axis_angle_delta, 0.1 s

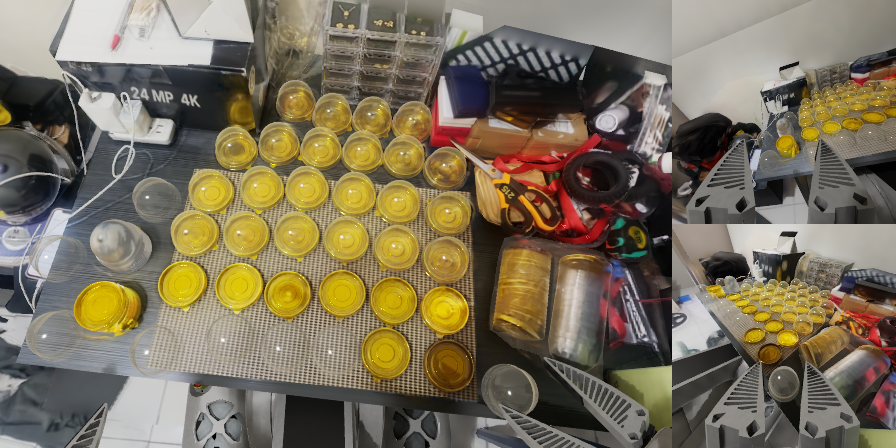R 371 -260 75, 57 48 -67, 64 -77 0, 70. L 354 273 156, 92 3 -39, -9 -95 -30, 119. Camera 365 -18 611, 38 -2 -93, 0 -100 2

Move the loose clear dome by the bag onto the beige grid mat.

right position: 0.2 0.1 -1.2; rotation: 0.14 -0.37 0.92 0.2; gripper: 7.0
